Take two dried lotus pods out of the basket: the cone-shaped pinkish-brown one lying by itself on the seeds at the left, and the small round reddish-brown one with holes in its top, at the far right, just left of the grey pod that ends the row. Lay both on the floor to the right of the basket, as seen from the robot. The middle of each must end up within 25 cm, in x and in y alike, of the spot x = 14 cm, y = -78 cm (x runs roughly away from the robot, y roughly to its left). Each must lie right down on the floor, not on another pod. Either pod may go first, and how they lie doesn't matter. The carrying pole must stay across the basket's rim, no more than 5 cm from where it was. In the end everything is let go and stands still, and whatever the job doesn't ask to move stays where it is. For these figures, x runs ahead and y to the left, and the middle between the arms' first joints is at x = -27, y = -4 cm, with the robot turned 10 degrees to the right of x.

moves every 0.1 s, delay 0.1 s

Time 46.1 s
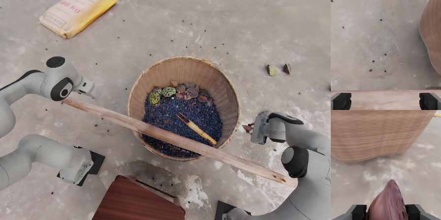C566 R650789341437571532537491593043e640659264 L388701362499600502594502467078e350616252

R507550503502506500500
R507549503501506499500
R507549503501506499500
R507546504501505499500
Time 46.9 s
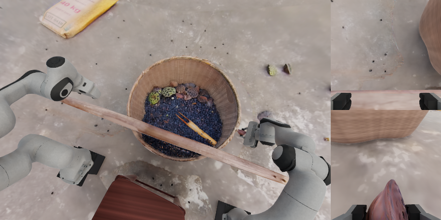C566 R650812341438571534539491592043e643678269 L388701362499600502594502467078e350616252

R507517504501504499500
R507516503501504499500
R506512502501504499500
R506511501501504499500
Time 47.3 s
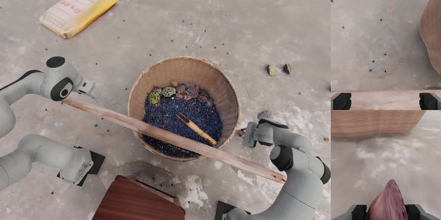C566 R650816341438571534539491592043e644682269 L388701362499600502594502467078e350616252

R506510501501504499500
R506510501501504499500
R506509501501504499500
R506509501501504499500
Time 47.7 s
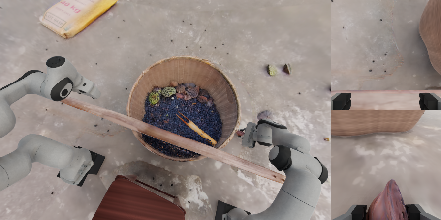C566 R650818341437570534539491592043e644685269 L388701362499600502594502467078e350616252

R506508501501504499500
R506505501501504498500
R506503500501504498500
R506501500501504498500
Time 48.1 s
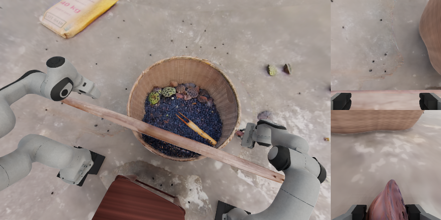C566 R650820341438570534539490591043e644686269 L388701362499600502594502467078e350616252

R506500500501504499500
R506500500501504499500
R505500499500503499500
R503500499
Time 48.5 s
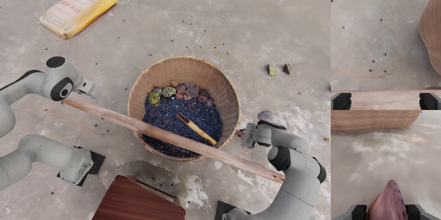C566 R652820342439571537542489590043e645686269 L388701362499600502594502467078e350616252

hold
hold
R499500498
R499500498
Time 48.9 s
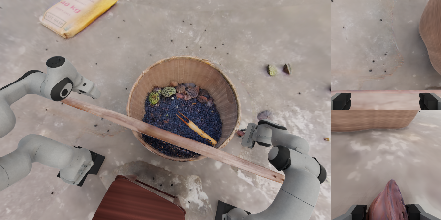C566 R652820342440571537542489590043e645686269 L388701362499600502594502467078e350616252

R499500498
R499500498
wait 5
R499499500500500500514
R499499500500500500512
R500499500500500500508
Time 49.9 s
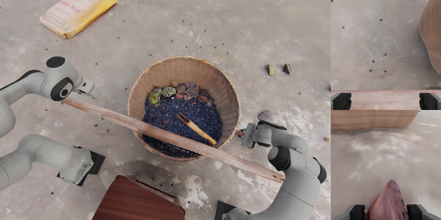C566 R652821341440571537542489590056e645686269 L388701362499600502594502467078e350616252

hold
hold
hold
hold
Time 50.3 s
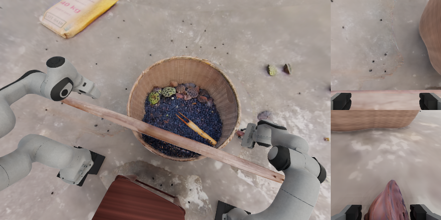C566 R652821341440571537542490590054e644686269 L388701362499600502594502467078e350616252

hold
R503489498500500500525
R507480495500500500525
R512463492500500500514
R515450489
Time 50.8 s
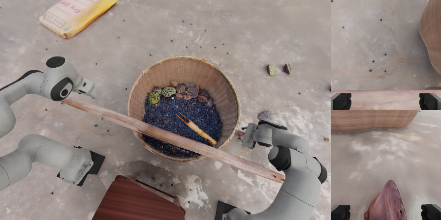C566 R653818341441572537542489590079e644682269 L388701362499600502594502467078e350616252

R513436489499502501500
R509427488499502502500
R502422489498503502500
R496421490496504503500
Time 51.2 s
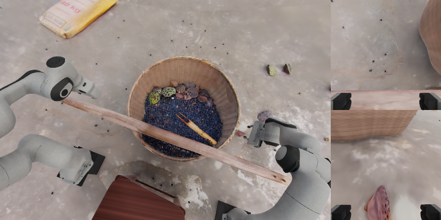C566 R658800341443572540544486589078e644669266 L388701362499600502594502467078e350616252

R492421491495504503500
R490422492495504503500
R489424492494504502500
R489425492494504501500
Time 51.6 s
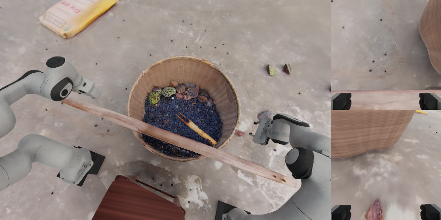C566 R658776342446572543550487586078e639649259 L388701362499600502594502467078e350616252

R490425491494504501500
R491426491494504501500
R492426491494504501500
R492427492493504500500
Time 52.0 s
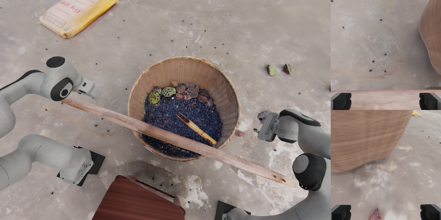C566 R656757342448573544554488583078e634637251 L388701362499600502594502467078e350616252

R490427493493504500500
R488428494493505501500
R484429495493506501500
R483430496493506500500
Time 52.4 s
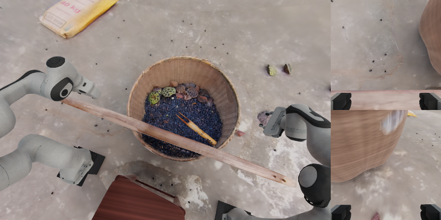C566 R654733344452575546559490580078e626625240 L388701362499600502594502467078e350616252

R478432498492507500500
R475434500492508499500
R470438503492510499500
R467441505492512498500
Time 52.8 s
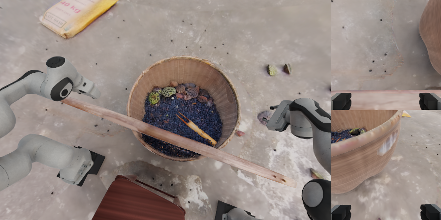C566 R646712346455577546565493575078e619618231 L388701362499600502594502467078e350616252

R462448508491514497500
R457453511491515496500
R455464513491515495500
R456473514492514495500
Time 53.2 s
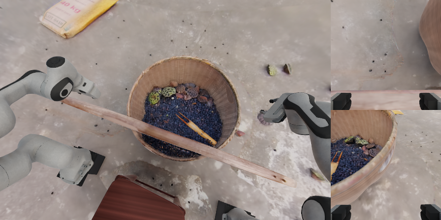C566 R633698350463580547575496567078e614615224 L388701362499600502594502467078e350616252

R461482513493513496500
R463488513493513496500
R463492514493513496500
R464493515494513496500
